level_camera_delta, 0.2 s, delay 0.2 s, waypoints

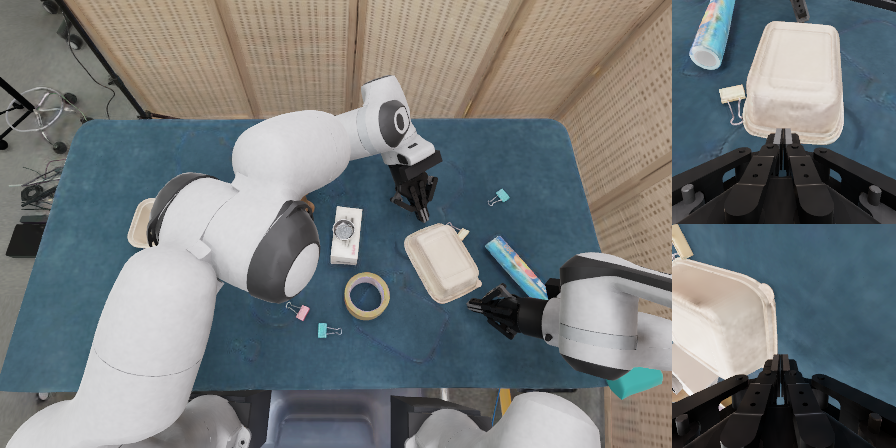R 316 816 129, -60 74 30, 34 57 -75, 1. L 213 811 348, 38 68 -63, -85 0 -52, 1. Camera 856, 0 93 37, 100 0 0

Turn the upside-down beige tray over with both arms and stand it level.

R497503506502500501499 L500507500501502500499
